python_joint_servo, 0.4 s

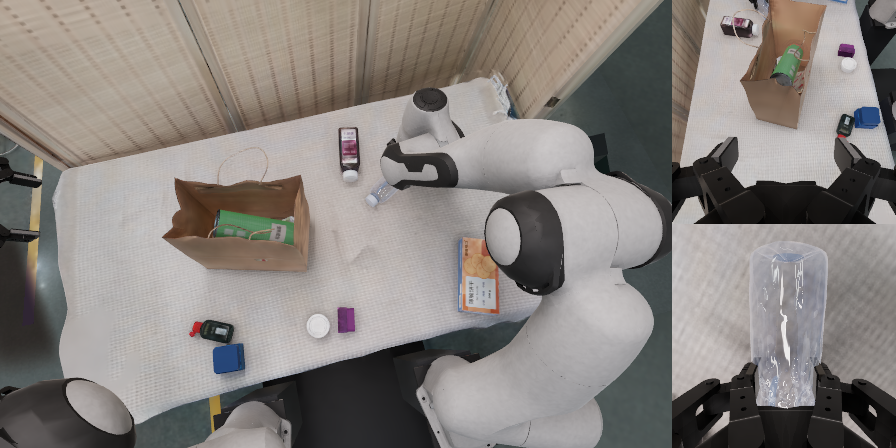R joints -19 30 16 -120 -16 148 20, 581 -278 37, 0 -1 -100, -84 -55 0, 41. L joints 5 4 33 -95 -29 76 82, 462 444 441, 0 -57 -82, -100 0 0, 85. Camera 153 12 1008, 30 -7 -95, -21 -98 0
right.servo_j([-0.339, 0.528, 0.279, -2.089, -0.278, 2.586, 0.347])
right.gripper.move(0.041)
left.servo_j([0.087, 0.065, 0.584, -1.651, -0.512, 1.326, 1.431])
left.gripper.move(0.085)

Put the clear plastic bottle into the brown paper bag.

right.servo_j([-0.351, 0.355, 0.368, -2.082, -0.187, 2.404, 0.411])
right.gripper.move(0.002)
